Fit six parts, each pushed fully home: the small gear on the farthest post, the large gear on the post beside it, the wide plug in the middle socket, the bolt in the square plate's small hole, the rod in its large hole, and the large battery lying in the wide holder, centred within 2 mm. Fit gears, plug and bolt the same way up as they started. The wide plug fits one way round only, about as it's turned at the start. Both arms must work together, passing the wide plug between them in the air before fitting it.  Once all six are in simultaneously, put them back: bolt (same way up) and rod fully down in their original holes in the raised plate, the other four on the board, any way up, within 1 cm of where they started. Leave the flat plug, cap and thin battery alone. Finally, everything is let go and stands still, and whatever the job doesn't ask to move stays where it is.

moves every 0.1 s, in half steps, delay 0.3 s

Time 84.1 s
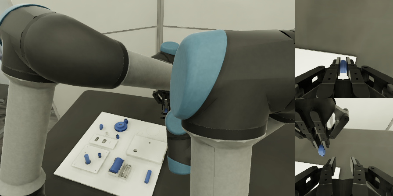C536 R545644407514563576598500482030 L525646426500600502598500482011

R535494462
R509498491
hold
hold
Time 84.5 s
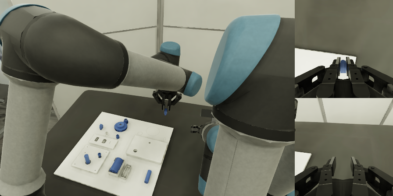C536 R563643391514562577598500482030 L525646426500600502598500482011

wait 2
L478502499498502500490
L420510492492506499490
L341522479486510498490
L278532454479512495490
L252536428474514492490
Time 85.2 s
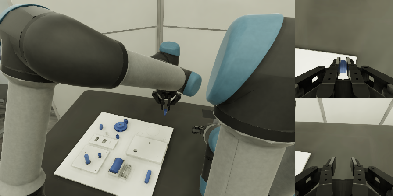C536 R563643390514562577598500482030 L523646426501600501598500482011

L258536403475514486490
L286534388477512483490
L334528395483510484490
L397520425488506490490
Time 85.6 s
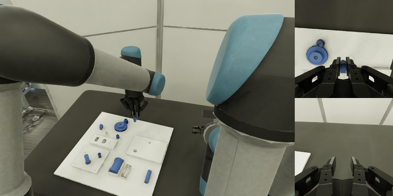C536 R563643390514562577598500482030 L485651418504599488596493474011

L454512463495502497490
L488506486
L497504494
L497504494
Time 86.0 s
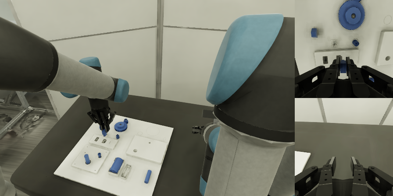C536 R563643390514562577598500482030 L458655402512597479594482470011

L497506494
L497506494
L497504496
hold
hold
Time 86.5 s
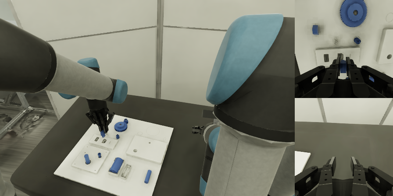C536 R563643390514562577598500482030 L457656401512597479594482470011

R500500500490502504500 L500506498
R500502500479504505500 L500510498
R500498500471504507500 L498512500
R500498498471504507500 L498512500
R500496498471504509500 L500512500
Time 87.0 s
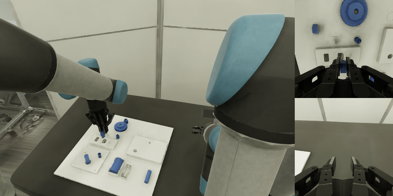C536 R563643390514565574598500481030 L457656401512597479594482470011

R498496498471506509500 L500512498
R498494500471506507500 L500512500
R498496500473504506500 L500512500
R500496500473504506500 L500512500
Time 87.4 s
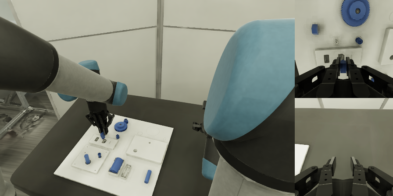C536 R563644390512579560598502479030 L456658401512597479594482470011

R500496498471504507500 L500512498
R500494498471506507500 L500512498
R498494498471504507500 L498512500
R498494498471504509500 L500512500
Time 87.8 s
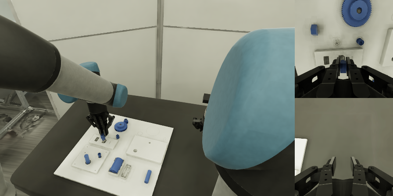C536 R563644389509590543597502475030 L456660401512597479594482470011

R498494498471504507500 L500510500
R498496498471506507500 L500508500
R498498498471506507500 L500506500
R498498498469506509500 L500506500
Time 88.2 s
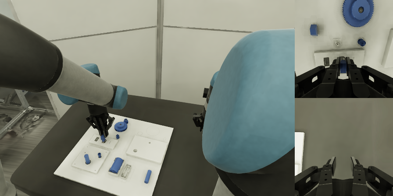C536 R563644389506597525596501472030 L456662400512597479594482470011

R498498498469504509500 L500506502
R500498500481502505500 L500506502
R500500500492500501500 L498504502
L499502504502500502490
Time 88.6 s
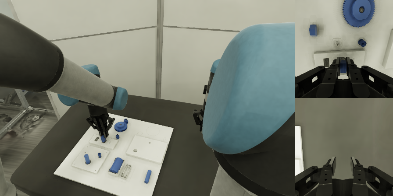C536 R563644388501600506595501469030 L456663400512597479594482470011

L501502504504500501490
L502500502509500505490
L502500500513500506490
L502498498516500510490
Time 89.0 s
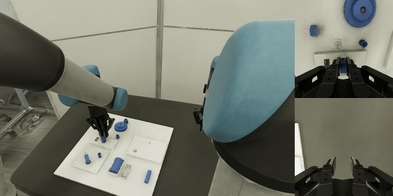C536 R563644388500600500595500468030 L456663401511597479594483470011

L502498498518500509490
L504498497518500509490
L502500498515500508490
L502500498511500506490
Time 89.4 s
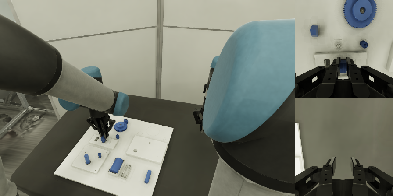C536 R563644388500600500595500468030 L456664401507599486595489469011

L502498498511500506490
L502500498511500506490
L502500498509500505490
L502502498
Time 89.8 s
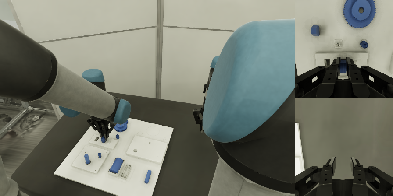C536 R563644388500600499595500468030 L457664400502600496595497469011

L502502498
L502504498
L500504500
L500504500
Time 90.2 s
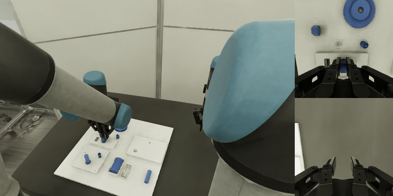C536 R563644388500600499595500468030 L457664400500600500595500469011

L500504500
L500504500
L500506500
L500504500
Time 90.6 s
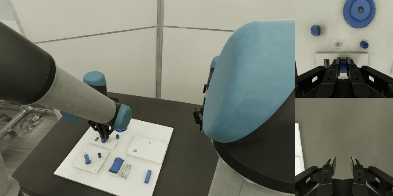C536 R563644388500600499595500468030 L457664400500600500595500469011

hold
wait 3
L500500500500500500519
L502498500500500500519
L502498500500500500519
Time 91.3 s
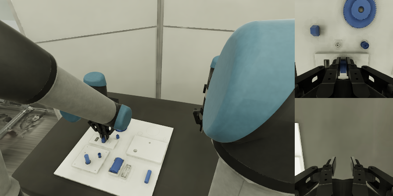C536 R563644388500600499595500468030 L457665400500600500595500469011

L500498500500500500511
L500484500
L500468500
L491456495500518500500
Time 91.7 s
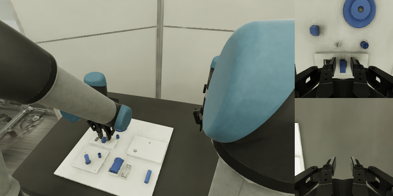C536 R563644388500600499595500468030 L457665400500600500595500469030

L481454493500534500500
L483468495500530500500
L494482501502512500500
L501494504
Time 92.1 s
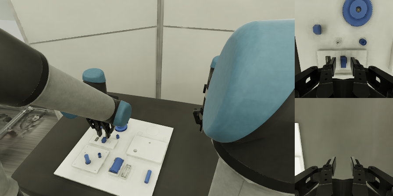C536 R563644388500600499595500468030 L456660399500600499593500463030

L501496504
L500496502
L500496502
hold
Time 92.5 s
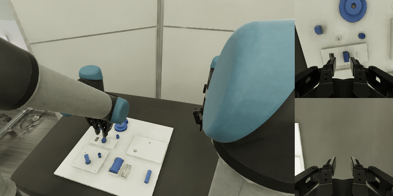C536 R563644388500600499595500468030 L454657398499600499589500455030

hold
L499494504
L492476511500502500500
L483450521500506500500
L472420531500512500500
L461396533500514500500
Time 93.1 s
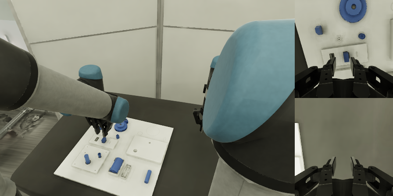C536 R563644388500600499595500468030 L454657399499600500589500455030

L448372530500516500500
L437352522500518500500
L427332512500522500500
L420320492500522500500
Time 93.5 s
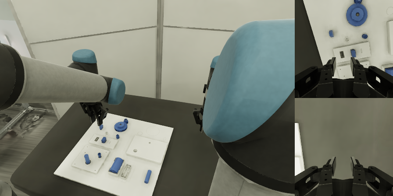C536 R563644388500600499595500468030 L449642404499600499586500448030

L415314473502522498500
L414314453502522498500
L415318436500522500500
L423330423500520500500
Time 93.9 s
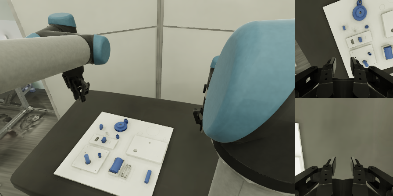C536 R563644388500600499595500468030 L435611405499600499578500438030

L432344414500518500500
L444368412500516500500
L455392420500512500500
L468422436500510500500
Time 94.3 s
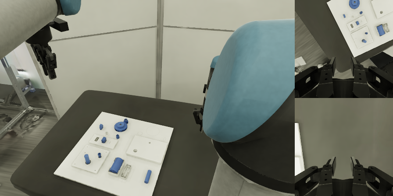C536 R563644388500600499595500468030 L420579393499600499569500428030

L481452458
L493480481
L497494494
hold
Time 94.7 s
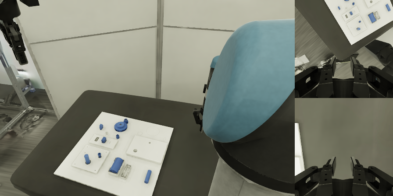C536 R563644388500600499595500468030 L412560378499600499563500422030

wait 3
R487500508
R452502530
R398508557
R340518574
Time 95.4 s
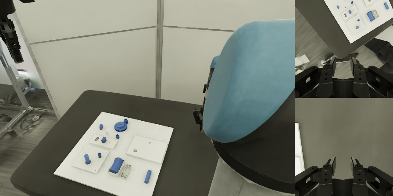C536 R562644389500600500595500468030 L412559377499600499563500422030

R287528576
R243538565
R213550541
R200558511
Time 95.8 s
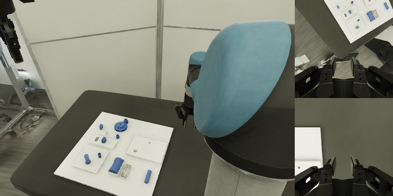C536 R542645399500600500595500468030 L412559377499600499563500422030

R211564479
R242562458
R298552451
R372538461
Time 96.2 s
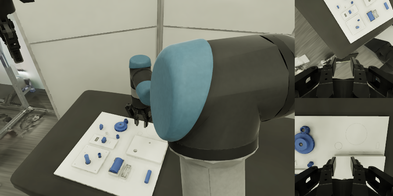C536 R484654405500600500595500468030 L412559377499600499563500422030

R446522478
R489512492
R500508498
R500508500
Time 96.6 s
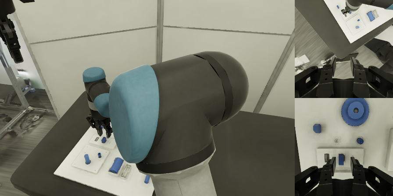C536 R456660398500600500595500468030 L412559377499600499563500422030

R500508500
R502506498
hold
hold
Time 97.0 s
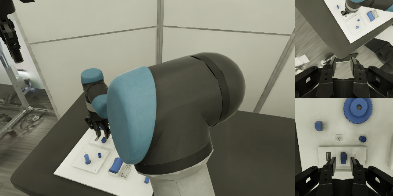C536 R456660398500600500595500468030 L412559377499600499563500422030

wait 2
R500510500500498500500
R500518500500494500500
R500522500500494500500
R500522500
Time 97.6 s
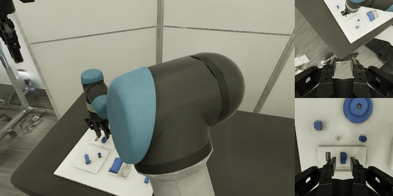C536 R456661398500600500595500468030 L412559377499600499563500422030

R500518498
R502514498
R502506498
hold
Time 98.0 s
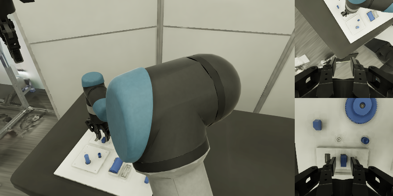C536 R456665398500600500596500471030 L412559377499600499563500422030

hold
hold
R500502498500500500470
R500502500500500500470
R500500500500500500473
